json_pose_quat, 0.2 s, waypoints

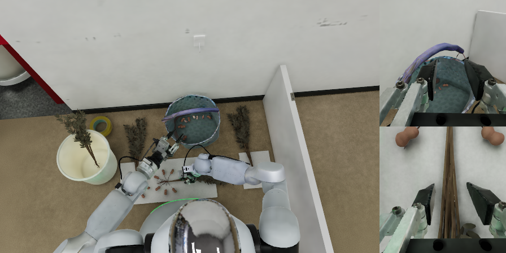R 347 45 23, -1 35 -94, 100 3 0, 40. L 476 50 418, 75 -63 -19, -64 -76 -3, 36. Camera 22 17 1636, 37 -2 -93, -9 -100 -2
{"right": {"position": [0.347, 0.045, 0.023], "rotation": [0.126, -0.684, -0.708, -0.123], "gripper": 0.040}, "left": {"position": [0.476, 0.050, 0.418], "rotation": [0.209, 0.722, -0.272, 0.601], "gripper": 0.036}}

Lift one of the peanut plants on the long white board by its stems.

{"right": {"position": [0.346, 0.045, 0.016], "rotation": [0.123, -0.685, -0.708, -0.121], "gripper": 0.029}, "left": {"rotation": [0.209, 0.722, -0.272, 0.600]}}
